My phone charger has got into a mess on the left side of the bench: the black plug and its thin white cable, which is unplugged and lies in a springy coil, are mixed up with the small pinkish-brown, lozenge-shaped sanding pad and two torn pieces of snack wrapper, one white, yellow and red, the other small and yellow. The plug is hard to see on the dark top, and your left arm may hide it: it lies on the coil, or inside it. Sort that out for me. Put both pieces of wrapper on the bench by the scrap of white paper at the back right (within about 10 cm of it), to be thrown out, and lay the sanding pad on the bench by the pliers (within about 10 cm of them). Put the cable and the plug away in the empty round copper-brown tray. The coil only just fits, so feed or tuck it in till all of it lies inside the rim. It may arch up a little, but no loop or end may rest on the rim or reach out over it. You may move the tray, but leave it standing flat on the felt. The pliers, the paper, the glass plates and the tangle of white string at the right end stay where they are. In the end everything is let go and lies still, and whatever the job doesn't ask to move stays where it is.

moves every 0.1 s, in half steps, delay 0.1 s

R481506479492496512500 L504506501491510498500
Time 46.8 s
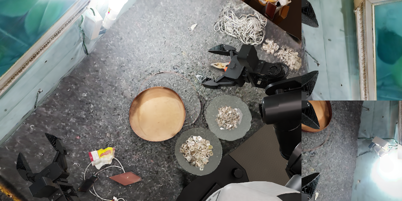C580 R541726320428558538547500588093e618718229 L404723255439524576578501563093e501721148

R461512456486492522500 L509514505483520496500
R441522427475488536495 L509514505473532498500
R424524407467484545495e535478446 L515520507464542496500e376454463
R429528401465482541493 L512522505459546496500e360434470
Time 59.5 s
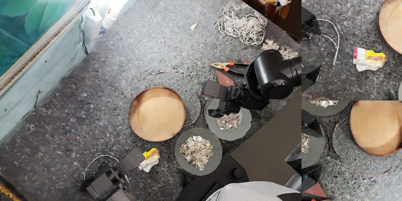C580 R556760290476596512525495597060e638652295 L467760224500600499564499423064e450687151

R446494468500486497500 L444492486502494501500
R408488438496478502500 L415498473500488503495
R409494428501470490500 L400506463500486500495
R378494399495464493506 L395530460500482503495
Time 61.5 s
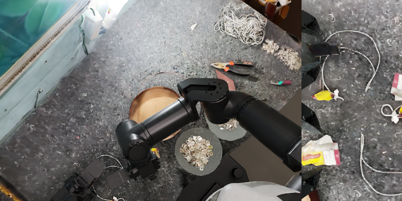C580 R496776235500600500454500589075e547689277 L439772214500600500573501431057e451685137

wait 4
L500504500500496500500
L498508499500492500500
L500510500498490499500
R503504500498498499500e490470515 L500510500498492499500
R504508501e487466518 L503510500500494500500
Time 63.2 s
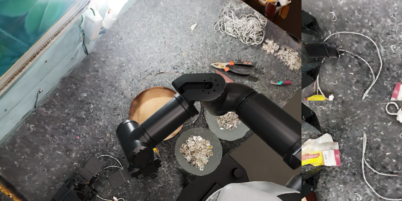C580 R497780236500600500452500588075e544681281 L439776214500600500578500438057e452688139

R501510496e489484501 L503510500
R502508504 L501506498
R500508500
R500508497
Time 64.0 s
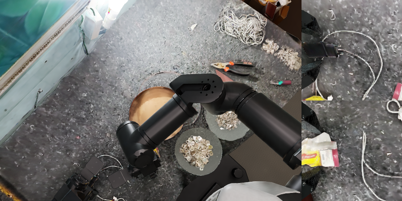C580 R497782236500600500452500588076e543679281 L439778214500600500578500438057e452689139

hold
R500498500
R500496500
R500496500500500500476 L500500500500500500460
R500496500500500500476 L500500500500500500460
R500498500500500500482 L500500500500500500460
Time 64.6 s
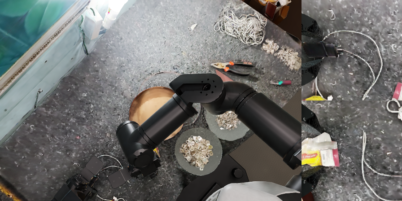C580 R496781236500600500452499588067e543679281 L439778214500600500578500437042e452689139

R505502494498500499491 L500500500500500500465
R504502495498500499491 L500500500500500500465
R504502495498500499491 L500500500500500500465
R504494495 L500492500
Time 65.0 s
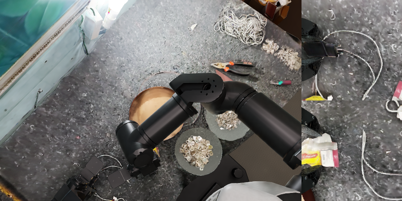C580 R496781236500600500452499588062e543679281 L439778214500600500578500437036e452688139

R504488495 L500486500
R500452500 L497450500
R499420502 L495416503
R492444504 L489438509
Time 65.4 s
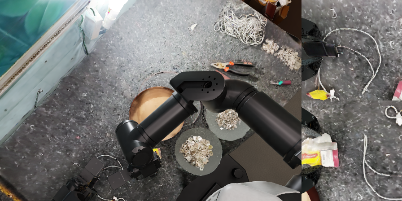C580 R498775235501600500452501588062e543677282 L440772213502600499578498438036e452687138

R495484503e496480507 L492478506
Re497490503 L497496500
L496496502
L496496502
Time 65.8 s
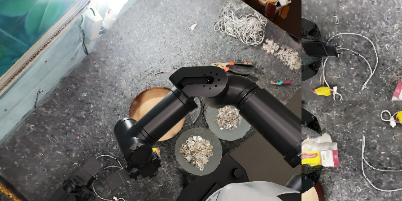C580 R497770236500600500452500588062e542673284 L439767213501600499578499437036e450684138

L496496502
L496496502
hold
hold
hold
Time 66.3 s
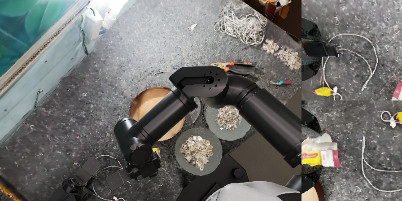C580 R497770236500600500452500588062e543672285 L439767214500600500578499437036e450684138

hold
R507480519500502500490
R516460537500506500490
R526448577502510501490
R540444602502512501490
R548464622502514501490
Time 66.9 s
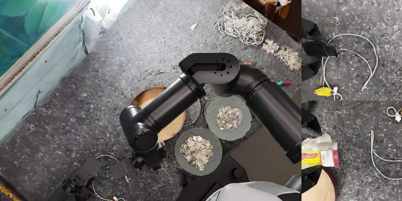C580 R502762246501600499456501590062e549668292 L439767214500600500578500437036e450684138

R552484628500514503490e594464562
R556496629500514500490e597468553 L515486513502514501490
R555496633503514500490 L529472527503528500490
R556498629502514501490 L554464551506546500490
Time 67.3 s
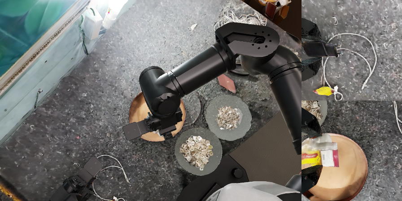C580 R511759269500600500464501593062e566662304 L440766214500600500576500435036e450684138

R557500627500514500490 L565462566506558502490
R559500626500514500490e583466520 L582476577507564501490
R557498627502514501490e575460514 L589490583507566501490
R561496633503514500490 L592498583507566501490
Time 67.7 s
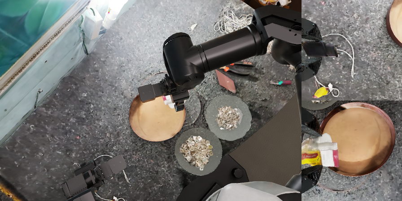C580 R524759299499600499474501597062e586657309 L454759229500600504540504408036e448682144

R560498630501516498490 L591500585507566501490
R559500631501516498490 L589500586507566501490
R561500633501514498490 L591498588507566501490
R563502632501514498490 L588498588509566502490
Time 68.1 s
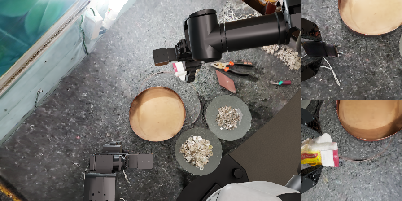C580 R535759325499600499484501599062e598652310 L473759246503600509492509401036e448683158

R565502634501516498490e525506498 L588500588509566502490
R563504627501516498490e514516499 L588500585507564501490
R556510616500516500490 L589498586507564501490
R541544579501510498490 L589498586506564502490
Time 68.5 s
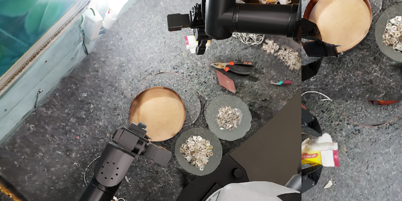C580 R547759352499600500493500600062e601653310 L491759263507599512446514417036e452681177

R528576547501506498490 L589498586506566502490
R514586512 L577504576507560501490
R513578503 L561512565506550502490e565480587
R503558497 L534530537502526501490
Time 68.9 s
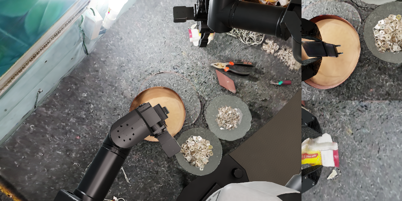C580 R551772361499600500497500600062e596659309 L508760279511598513415516450036e462677197

R504544498 L521540518500506500490
R502522501501500498514 L509530502
R501508498501500498511 L515514494
R500502500500500500508e504510498 L513504498
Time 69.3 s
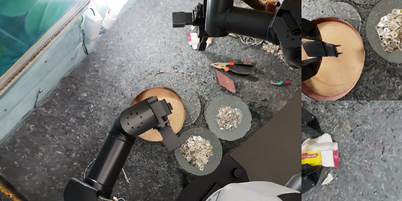C580 R552779360500600500497500600067e593664308 L510765283511599513411515456036e468677204

Re504510498 L510504498
R503502497 L507502498
R506500500 L504502498
L504502498
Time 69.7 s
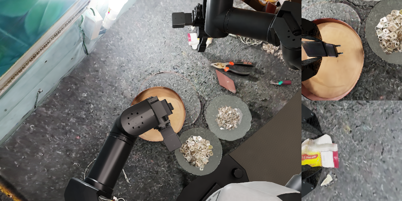C580 R551780360500600500497500600072e593665308 L511765282511599513412516456036e468677204

hold
hold
hold
hold
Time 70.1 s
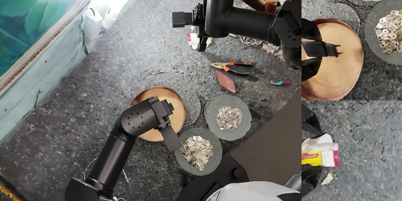C580 R551779360500600500497500600072e594665308 L511766282512599513412516456036e469677204

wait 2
L502524501
L503550503
L500556497
L498546496
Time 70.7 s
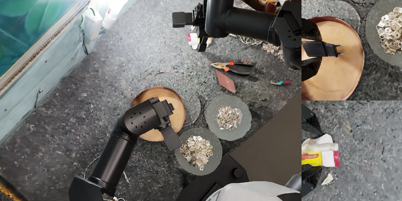C580 R551779360500600500497500600072e594665308 L512771283512598513411517457036e471679205

L497524497500500500514
L498508499500500500514
L497502500500500500512
L497500500499500502505
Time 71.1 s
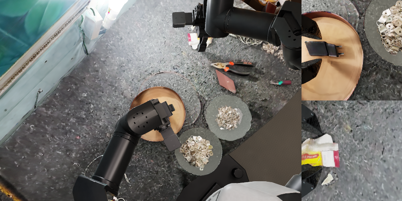C580 R551779360500600500497500600072e594665308 L512776283512598513411517457045e472681205

hold
hold
L496500499
L496500499
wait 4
R500476500 L497470500
R500452500 L497442500
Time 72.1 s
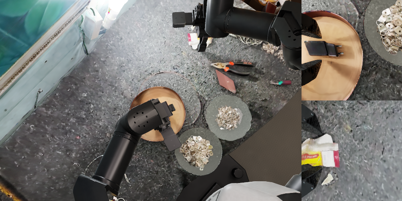C580 R552779360500600500497500600072e594664308 L512775282512599512411516457048e472680205

R493416496 L489420491501490498500
R490398487 L479416472501482498500
R475410455500488503494 L466444445500462497500
R468434426500476503494 L460470429498442496500
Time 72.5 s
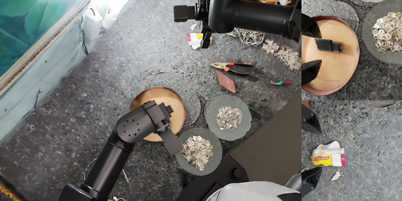C580 R552763357500600500496500600071e601656309 L508761277510599513417515446048e463679197

R465462397502470501488e539490494 L461496404494436495500
R464478385502470501491e528504495 L462500400494436495500
R458486373499470502487 L459502400495436493500
R460486377499470502491 L459502400495436493500
